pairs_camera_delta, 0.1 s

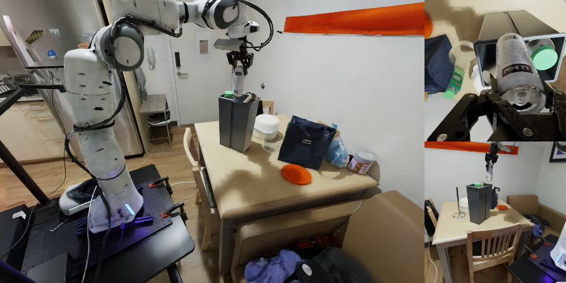R 145 -353 854, 19 65 73, -73 -40 55, 57. Camera 693, 0 -83 -56

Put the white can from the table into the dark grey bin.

position x=+17 y=-12 z=+22 rotation rx=-1.0 ry=+1.0 rz=-1.0
